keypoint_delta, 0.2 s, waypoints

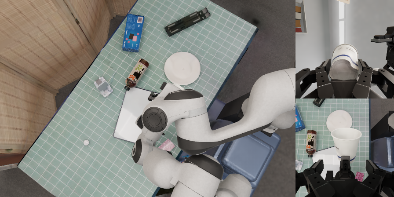R 79 968 150, 19 94 28, 85 -1 -53, 85. L 94 1031 170, 40 -64 65, -34 -77 -54, 55. Camera 1371, 0 99 17, 100 0 0

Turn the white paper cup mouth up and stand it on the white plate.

R502501502500500500500501500 L500499500503503502499496497
